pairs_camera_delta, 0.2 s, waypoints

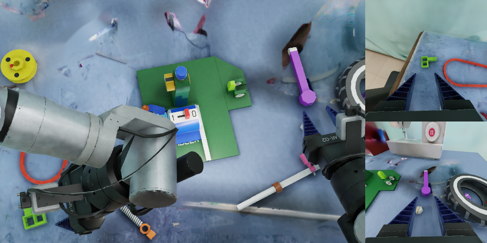R 271 -18 865, -20 -73 65, 98 -21 7, 48. L -231 161 790, -71 38 59, -26 -92 28, 51. Camera 858, 3 -27 -96

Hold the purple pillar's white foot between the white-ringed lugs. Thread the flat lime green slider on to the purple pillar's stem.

R: position x=-2 y=-6 z=+7 rotation rx=-0.1 ry=-0.1 rz=-0.1 grip=+8 | L: position x=-16 y=+8 z=+7 rotation rx=+2.2 ry=-3.3 rz=-2.5 grip=+1
